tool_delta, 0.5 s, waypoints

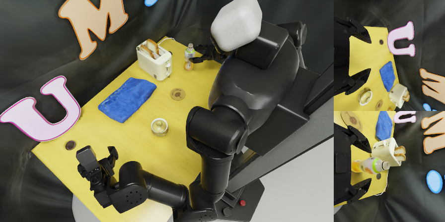R 143 878 951, -85 41 34, 37 1 93, 92. L -291 777 271, -40 59 70, 86 -2 50, 92. Camera 1010, 0 86 52, 100 0 0

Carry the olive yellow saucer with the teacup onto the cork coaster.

R502500351499500499500
